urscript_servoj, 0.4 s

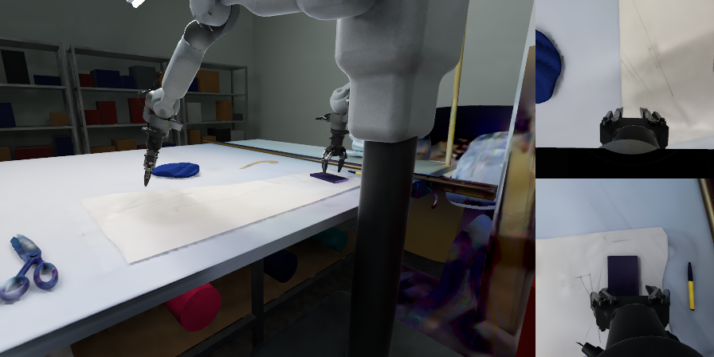R joints 28 28 -98 115 142 -11 52, 357 -265 30, 14 -2 -99, -15 -99 0, 88. L joints 147 74 -35 -44 -45 -11 35, 656 419 49, 19 21 -96, -91 40 -9, 45. Camera -350 724 297, 73 -64 -24, -66 -75 0
servoj([0.4815, 0.4841, -1.7190, 2.0066, 2.4714, -0.1869, 0.9092]) # right
rq_move(3) # right
servoj([2.5669, 1.2961, -0.6162, -0.7660, -0.7880, -0.1944, 0.6102]) # left
rq_move(128) # left

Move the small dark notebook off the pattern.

rq_move(0) # right
servoj([2.6759, 1.3325, -0.6458, -0.6198, -0.7152, -0.2555, 0.6136]) # left
